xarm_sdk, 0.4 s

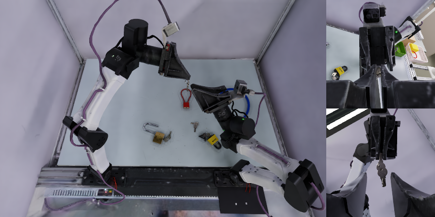R 204 -76 436, 47 53 70, 84 -4 -54, 36. L 233 -44 472, -18 -98 -10, -83 10 55, 5. Camera -186 26 966, 51 1 -86, 1 -100 0
right.set_servo_cartesian([204.1, -75.8, 436.1, -37.6, -27.9, -72.9])
right.set_gripper_position(356)
left.set_servo_cartesian([233.4, -43.9, 471.9, 100.5, -56.2, -19.3])
left.set_gripper_position(47)

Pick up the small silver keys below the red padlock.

right.set_servo_cartesian([204.0, -77.0, 437.3, -37.5, -27.8, -73.1])
right.set_gripper_position(353)
left.set_servo_cartesian([230.0, -41.1, 475.6, 100.5, -56.9, -19.2])
left.set_gripper_position(0)
